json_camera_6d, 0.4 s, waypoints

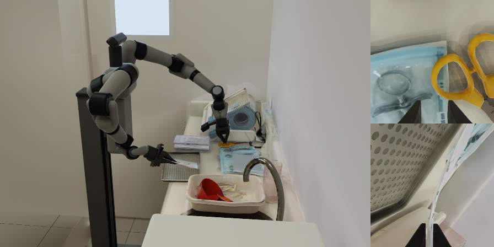R -50 171 1737, 89 38 25, 32 -91 25, 5. L 204 86 2029, 19 88 44, 10 -47 88, 18. Camera 829, 0 -94 -34
{"right": {"position": [-0.050, 0.171, 1.737], "rotation": [-0.320, 0.140, 0.937, 0.324, -0.913, 0.247], "gripper": 0.005}, "left": {"position": [0.204, 0.086, 2.029], "rotation": [-0.976, 0.123, 0.178, 0.101, -0.466, 0.879], "gripper": 0.018}}

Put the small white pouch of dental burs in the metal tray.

{"right": {"position": [-0.062, 0.186, 1.746], "rotation": [-0.334, 0.140, 0.932, 0.306, -0.919, 0.248], "gripper": 0.000}, "left": {"position": [0.204, 0.086, 2.029], "rotation": [-0.976, 0.123, 0.178, 0.102, -0.466, 0.879], "gripper": 0.018}}
